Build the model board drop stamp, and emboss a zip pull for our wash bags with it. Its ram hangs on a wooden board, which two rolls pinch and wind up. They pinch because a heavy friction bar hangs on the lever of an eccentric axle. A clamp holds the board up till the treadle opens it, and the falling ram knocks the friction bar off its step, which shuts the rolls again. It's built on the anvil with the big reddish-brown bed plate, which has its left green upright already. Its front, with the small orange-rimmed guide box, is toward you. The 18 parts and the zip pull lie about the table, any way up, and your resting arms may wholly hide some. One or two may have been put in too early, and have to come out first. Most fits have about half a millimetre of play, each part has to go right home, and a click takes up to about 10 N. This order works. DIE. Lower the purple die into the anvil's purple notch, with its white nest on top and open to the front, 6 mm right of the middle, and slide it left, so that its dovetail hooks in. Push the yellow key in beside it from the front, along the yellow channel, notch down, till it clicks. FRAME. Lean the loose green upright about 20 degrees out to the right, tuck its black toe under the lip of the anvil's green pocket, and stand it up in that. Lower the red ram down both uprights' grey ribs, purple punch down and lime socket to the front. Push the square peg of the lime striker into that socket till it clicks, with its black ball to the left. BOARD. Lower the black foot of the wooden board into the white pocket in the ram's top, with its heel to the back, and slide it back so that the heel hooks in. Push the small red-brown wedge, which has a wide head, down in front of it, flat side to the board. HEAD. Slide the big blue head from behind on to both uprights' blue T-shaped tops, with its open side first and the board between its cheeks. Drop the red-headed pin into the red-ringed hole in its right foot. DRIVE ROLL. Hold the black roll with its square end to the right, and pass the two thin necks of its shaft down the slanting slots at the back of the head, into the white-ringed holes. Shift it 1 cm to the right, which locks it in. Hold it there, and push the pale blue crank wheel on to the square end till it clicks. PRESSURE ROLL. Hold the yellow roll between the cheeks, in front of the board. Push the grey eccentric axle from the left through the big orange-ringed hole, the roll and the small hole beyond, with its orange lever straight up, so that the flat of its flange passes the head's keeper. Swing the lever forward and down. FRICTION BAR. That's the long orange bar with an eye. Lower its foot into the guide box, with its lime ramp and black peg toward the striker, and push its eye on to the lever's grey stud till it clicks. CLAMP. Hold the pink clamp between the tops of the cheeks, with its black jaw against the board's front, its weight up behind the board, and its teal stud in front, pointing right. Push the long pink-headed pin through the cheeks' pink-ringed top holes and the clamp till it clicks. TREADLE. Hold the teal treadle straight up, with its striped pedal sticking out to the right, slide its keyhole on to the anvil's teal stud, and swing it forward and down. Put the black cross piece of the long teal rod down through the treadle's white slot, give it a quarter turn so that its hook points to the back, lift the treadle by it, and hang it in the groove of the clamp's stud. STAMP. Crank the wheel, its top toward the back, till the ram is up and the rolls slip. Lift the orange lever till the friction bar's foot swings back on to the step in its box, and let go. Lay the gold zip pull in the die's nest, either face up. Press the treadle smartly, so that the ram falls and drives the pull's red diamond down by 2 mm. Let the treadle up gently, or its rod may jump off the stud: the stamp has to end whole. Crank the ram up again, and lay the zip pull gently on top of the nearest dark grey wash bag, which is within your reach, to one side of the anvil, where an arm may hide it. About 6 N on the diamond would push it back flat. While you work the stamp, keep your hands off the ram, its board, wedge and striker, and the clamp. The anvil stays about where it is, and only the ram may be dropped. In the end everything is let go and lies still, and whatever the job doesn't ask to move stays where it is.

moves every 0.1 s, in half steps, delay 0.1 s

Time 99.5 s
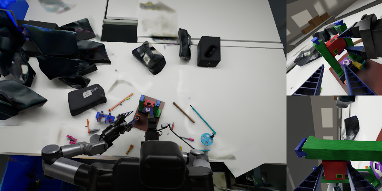C568 R519783347509498600501600501050e579772259 L492777334575511566555545430045e392730262

R496504499
R496504502
R495504504
R496506502
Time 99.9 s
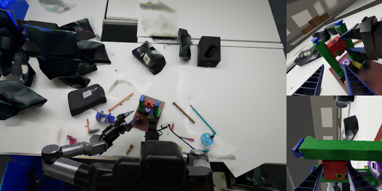C568 R518784347508499600501600501050e579772259 L492777334575511566555545430045e392730262

R494506501
R497504498
R498502496
R497504498
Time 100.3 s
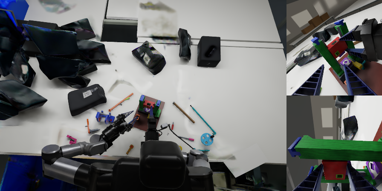C568 R518785347509499600501600501050e579773259 L492777334575511566555545430045e392730262

R497504501
R496504502
R493502503
R494504501
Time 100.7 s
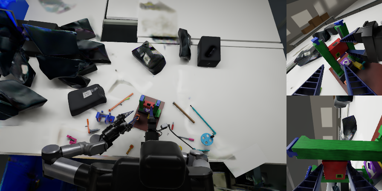C568 R518787347508499600501600501050e579773259 L492777334575511566555545430045e392730262

R496504499
R497502498
R497502498
R497504498
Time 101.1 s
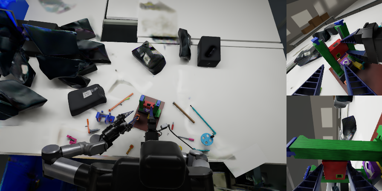C568 R518788347509499600501600501050e578773259 L492777334575511566555545430045e392730262

R496504499
R495504504
R493504503
R493504503
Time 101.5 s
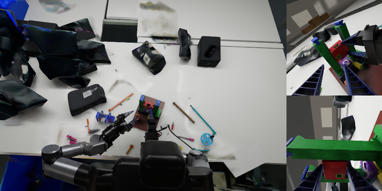C568 R518789347509499600501600501050e578773259 L492777334575511566555545430045e392730262

R496504499
R497502498
R499502494
R498502496
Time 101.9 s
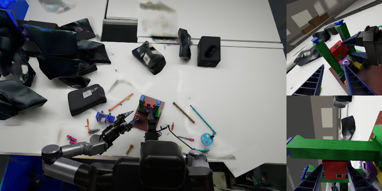C568 R518790347509498600501600502050e578773258 L492777334575511566555545430045e392730262

R497502501
R495502504
R494504506
R492502505
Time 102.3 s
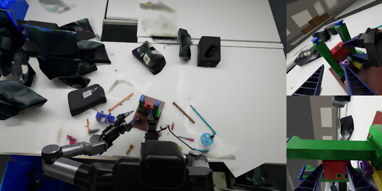C568 R518792347508499600501600501050e577773258 L492777334575511566555545430045e392730262

R493502503
R494502501
R498500499
R498500496
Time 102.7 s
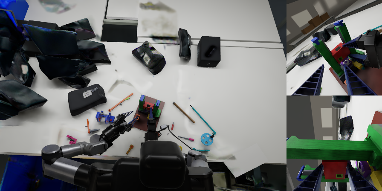C568 R518792347509498600501600501050e577773258 L492777334575511566555545430045e392730262

R498502496
R497504501
R495504504
R494504506
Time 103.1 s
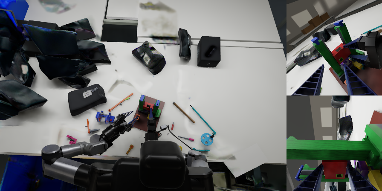C568 R518794347508499600501600501050e577773258 L492777334575511566555545430045e392730262

R495504504
R496502502
R498500499
R499500497
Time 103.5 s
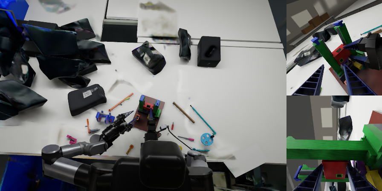C568 R518795347509498600501600502050e576774258 L492777334575511566555545430045e392730262

hold
R497502498
R494504501
R495506504
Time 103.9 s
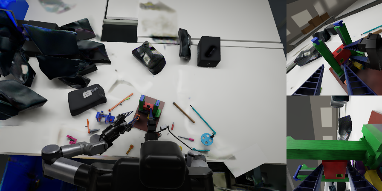C568 R518795347508499600501600501050e576774258 L492777334575511566555545430045e392730262

R494506506
R496504502
R497502501
R498500499
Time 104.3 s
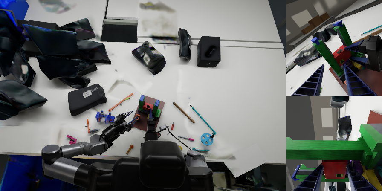C568 R518796347509498600501600502050e575774258 L492777334575511566555545430045e392730262

R499500497
R499500494
R498502496
R496504499
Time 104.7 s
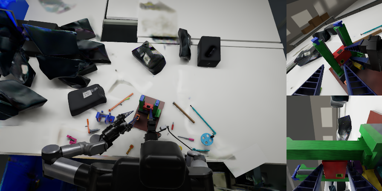C568 R518796347508498600501600502050e576774258 L492777334575511566555545430045e392730262

R493504503
R493504503
R497502501
R499502497
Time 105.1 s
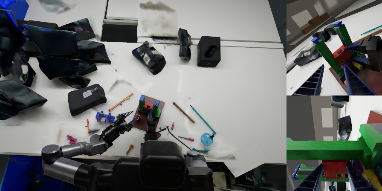C568 R518796347509498600501600502050e575774258 L492777334575511566555545430045e392730262

R501500496
R498500499
R497502501
R495504504
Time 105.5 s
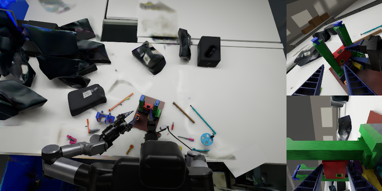C568 R518796347508498600501600502050e576774258 L492777334575511566555545430045e392730262

R494504506
R496502502
R498500499
R501498498
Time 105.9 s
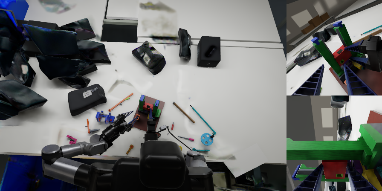C568 R518796347509498600501600502050e575774258 L492777334575511566555545430045e392730262

hold
R500500500
hold
hold
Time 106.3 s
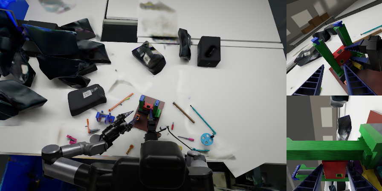C568 R518796347508498600501600502050e576774258 L492777334575511566555545430045e392730262

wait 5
R500494500
R500488500498498499490
R500488500
R500490500
R499492502
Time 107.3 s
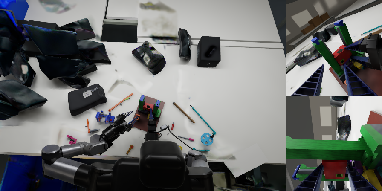C568 R518796346507499600502600500050e577773258 L492777334575511566555545430045e392730262

R499494502
R499494502
R499494502
R499494502
R499496502
hold
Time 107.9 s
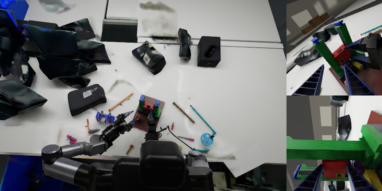C568 R518795346507499600502600501050e577773258 L492777334575511566555545430045e392730262

hold
R500498500500500500514
R500498500500500500508
R500500500500500500506
hold
